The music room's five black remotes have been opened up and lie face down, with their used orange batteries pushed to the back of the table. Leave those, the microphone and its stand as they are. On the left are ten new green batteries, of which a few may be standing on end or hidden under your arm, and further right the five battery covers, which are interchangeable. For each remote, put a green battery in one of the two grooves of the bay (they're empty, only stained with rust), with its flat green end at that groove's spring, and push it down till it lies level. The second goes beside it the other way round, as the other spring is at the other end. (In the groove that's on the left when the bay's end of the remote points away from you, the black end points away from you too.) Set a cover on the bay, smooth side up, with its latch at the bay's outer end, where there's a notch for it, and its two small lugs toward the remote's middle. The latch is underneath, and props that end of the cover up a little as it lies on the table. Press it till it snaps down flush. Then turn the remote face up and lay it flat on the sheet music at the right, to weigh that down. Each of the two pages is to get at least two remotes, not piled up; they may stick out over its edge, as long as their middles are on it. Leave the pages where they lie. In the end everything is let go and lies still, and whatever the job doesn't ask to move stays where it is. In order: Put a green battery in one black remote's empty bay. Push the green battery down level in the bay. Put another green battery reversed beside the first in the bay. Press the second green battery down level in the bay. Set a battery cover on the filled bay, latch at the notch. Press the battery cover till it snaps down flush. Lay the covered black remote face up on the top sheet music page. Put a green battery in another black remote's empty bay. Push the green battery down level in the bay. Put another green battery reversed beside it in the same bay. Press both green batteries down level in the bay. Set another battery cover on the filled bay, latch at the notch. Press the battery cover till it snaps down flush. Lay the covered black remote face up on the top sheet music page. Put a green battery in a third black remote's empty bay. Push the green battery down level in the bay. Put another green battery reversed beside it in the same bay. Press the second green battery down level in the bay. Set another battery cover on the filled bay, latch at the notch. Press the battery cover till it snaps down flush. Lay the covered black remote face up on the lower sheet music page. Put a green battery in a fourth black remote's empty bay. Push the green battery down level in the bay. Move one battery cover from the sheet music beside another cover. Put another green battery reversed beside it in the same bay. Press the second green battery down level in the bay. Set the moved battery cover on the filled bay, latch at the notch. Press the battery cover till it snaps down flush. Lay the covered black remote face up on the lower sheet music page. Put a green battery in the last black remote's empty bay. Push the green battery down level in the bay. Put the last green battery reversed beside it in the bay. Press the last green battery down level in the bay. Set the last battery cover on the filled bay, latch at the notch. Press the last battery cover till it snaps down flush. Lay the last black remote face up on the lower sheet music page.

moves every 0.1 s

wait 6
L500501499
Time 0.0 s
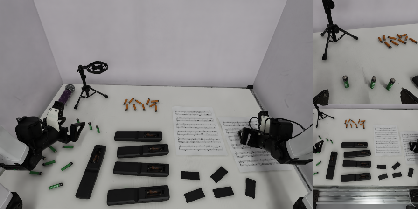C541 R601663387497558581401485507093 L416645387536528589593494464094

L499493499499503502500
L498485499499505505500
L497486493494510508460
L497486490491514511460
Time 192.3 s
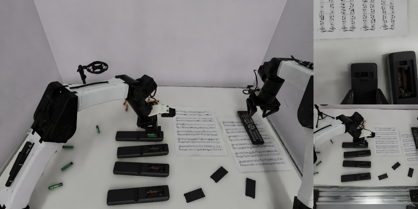C541 R609649400501600504400501497062 L499653385543590500496502400030

L499502501
L499502501
L499502501
L500502501
L500502501
L500502501
L500502501
L500502501
L500502501
L499503502501500501500
L498505503502500502500
L498510503501500502500
L498514503500500503500
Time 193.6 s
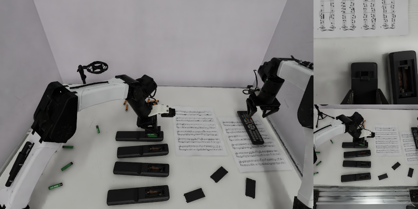C541 R609649400501600504400501497062 L499654385542591500497502400030

L499515503
L499518503
L499521502499500503500
L499522503499500503500
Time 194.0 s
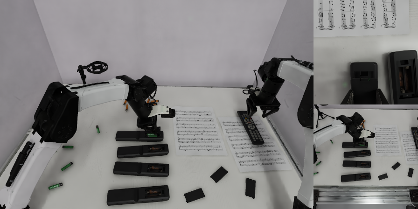C541 R609649400501600504400501497062 L499655385542591500497501400030

L499523503499500503500
L499521503
L500519503
L500516503
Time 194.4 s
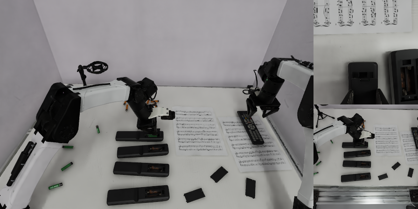C541 R609649400501600504400501497062 L499657385541591499497500400030

L500515503
L500515503
L500516503
L500516503
L500515502
L499510501
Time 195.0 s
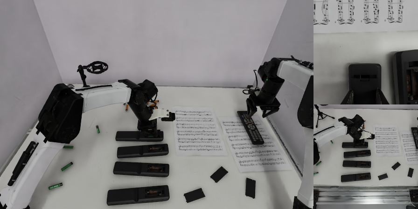C541 R609649400501600504400501497062 L499660386540592499497500400030

L499505500
hold
hold
L501488501502500499514
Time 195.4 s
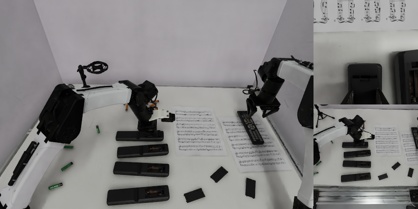C541 R609649400501600504400501497062 L499661386540592500497501400032

L502476502504500497510
L502472502504500497507
L502469502504500496500
L500469502504501496500
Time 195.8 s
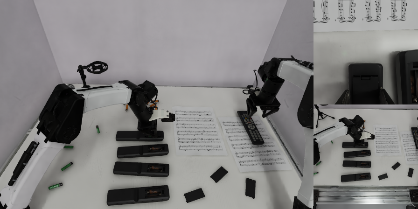C541 R609649400501600504400501497062 L499661386539592500497501400041

L498468502504502497500
L496469502504502497500
L494470502504502498500
L495471500503502498500
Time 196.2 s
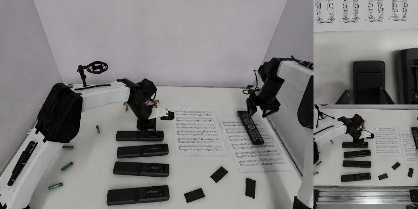C541 R609649400501600504400501497062 L498659387540592501497503400041

L497473499503502498500
L498475497502502498470
L498476497502502498470
L499476497502502499482
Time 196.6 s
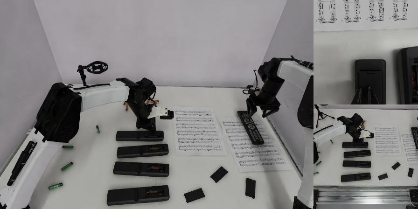C541 R609649400501600504400501497062 L498658388540592502497503400011

L499476497
L499477497
L501481499
L501498500500500500500
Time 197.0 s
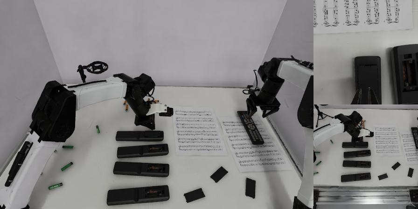C541 R609649400501600504400501497062 L497653387541591503495505400011

L501514499498500501500
L500523499496500503500
L500525499496500503500
L500529498495500503500
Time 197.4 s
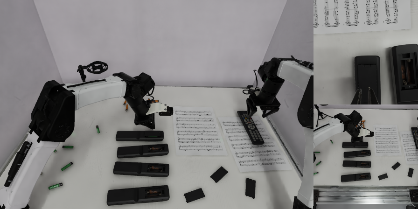C541 R609649400501600504400501497062 L497652387541591502495505400011

L500532498495500503500
L500535498495500504500
L499537498494500504500
L499536498495500504500
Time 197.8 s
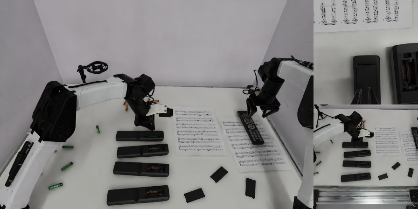C541 R609649400501600504400501497062 L496654386540592501495503400011

L499535498495500504500
L499534498495500504500
L500532498495500504500
L500531498495500503500
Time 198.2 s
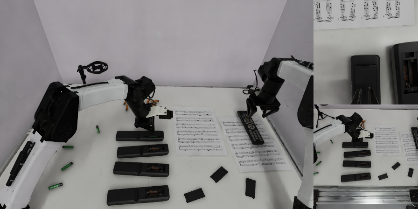C541 R609649400501600504400501497062 L496657386539592500495502400011

L500528498496500503500
L500524499497500502500
L501523499497500502500
L501523499497500502500
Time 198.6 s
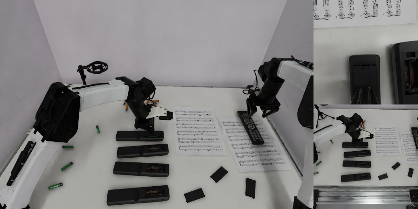C541 R609649400501600504400501497062 L496658386538593499495501400011

L500522499497499502500
L501516500
L501508500
L501506500
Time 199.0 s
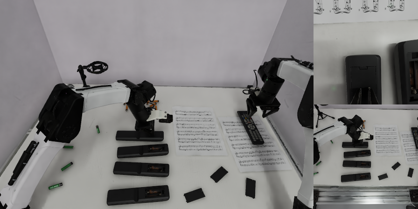C541 R609649400501600504400501497062 L496662386537593497495499400011

L501506500
L501506500
L501505500
L500505500
L500505499
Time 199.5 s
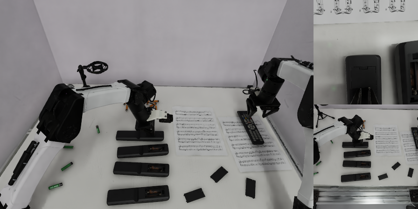C541 R609649400501600504400501497062 L496662386537593498496499400011

L500505499
L500505499
L499505499
L499505499
L500491501502500499500
L502477502504501497500
L503468503506500496500
L504459504507500494500
L500463504507500496540
L496467504506499498540
L491476501505498501540
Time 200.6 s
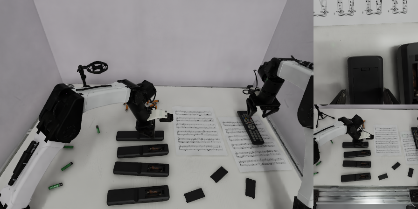C541 R609649400501600504400501497062 L497662387538593499496501400053

L488484499503498503518
L489483499503498503512
L492479499503499501500
L494478499
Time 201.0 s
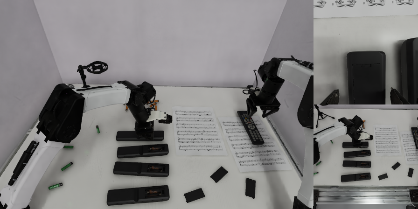C541 R609649400501600504400501497062 L495663387535594500497501400068

L495480498
L495487498501499500500
L495492498500499501500
L495494498
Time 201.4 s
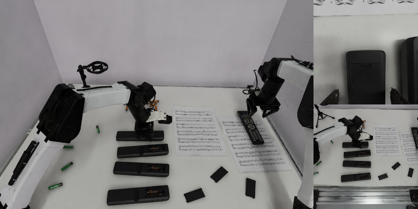C541 R609649400501600504400501497062 L495664387534594500497501400068

L495498498500499501500
L495500498499500501500
L495503498
L495503498499500502500
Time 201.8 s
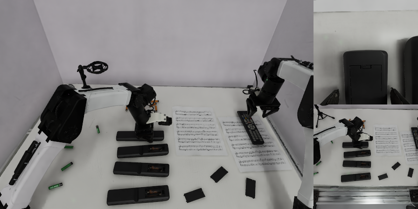C541 R609649400501600504400501497062 L494667387533594499497500400068

L496500498
L496497499500500501500
L496499499
L496498498
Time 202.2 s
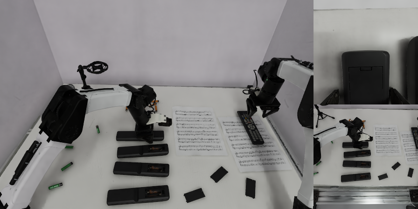C541 R609649400501600504400501497062 L495667387533594499497500400068

L496498498
L495498498
L495498498
L495498498
L495498497
L495498498
L495499497
L495498498
L495499498
L496498498
L496499498
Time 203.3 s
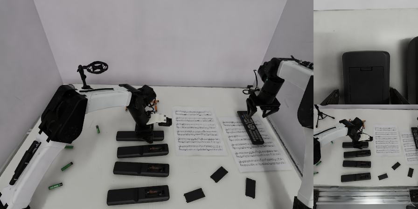C541 R609649400501600504400501497062 L495667387534594499497500400068

L496498498
L496499499
L497499499
L498498499
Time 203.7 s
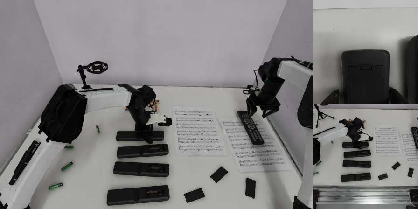C541 R609649400501600504400501497062 L494667387533594499498500400068

L498498499
L498499499
L498498499
hold
hold
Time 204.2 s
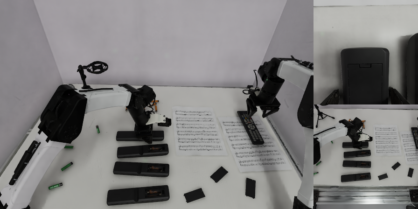C541 R609649400501600504400501497062 L494667387533595499498500400068

hold
hold
hold
hold
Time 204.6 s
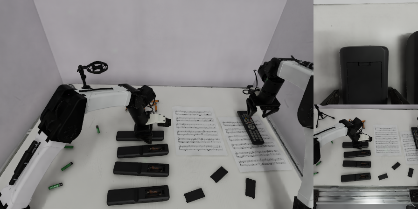C541 R609649400501600504400501497062 L493667386532595499497500400068

L502499500499500499468
L502499500499500499468
L503499500499500499480
L505499500500500499489
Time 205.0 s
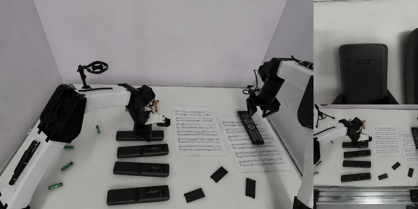C541 R609649400501600504400501497062 L493667386531595499498499400048

L505499500500500499489
L505499501500500498489
L506496502
L507493503
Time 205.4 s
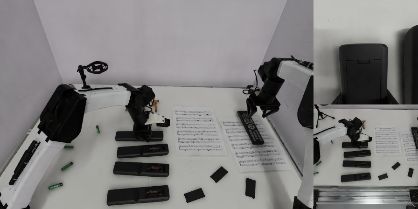C541 R609649400501600504400501497062 L492667385530595497498498400048

L509479506503500496490
L512464509506500494490
L514457511507500493490
L512449509507500493490
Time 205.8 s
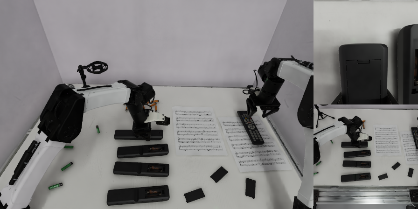C541 R609649400501600504400501497062 L492663385529596496498497400048

L511441507506500493490
L509444504502498494490
L508448502499496494490
L509447501496492491490
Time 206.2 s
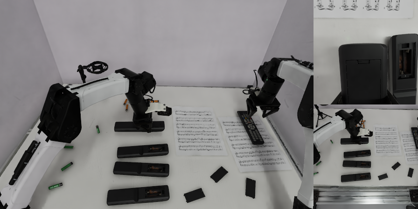C541 R609649400501600504400501497062 L493650386531595497500497400048

L509451499492489489490
L509451500490487485490
L510451503490485481490
L509465502492488484490
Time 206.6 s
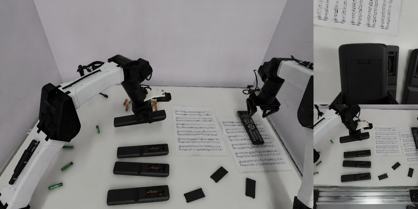C541 R609649400501600504400501497062 L493639386540591494512488401048

R499499500 L512471504493487481490
R498498499 L516470504495486477490
R489487496500501505500 L518469505495484474490
R480475493499501510500 L520464511497482472490
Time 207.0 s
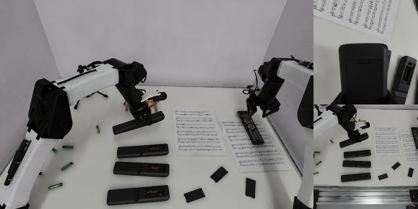C541 R608649399500600503400500497062 L492640384549586488525473407048

R481475494500501510500 L522461516502486475490
R472468493501501514532 L521464514502488477490
R464467490500501518532 L519468512502489480490
R460464489500501519520 L515472508501490481490
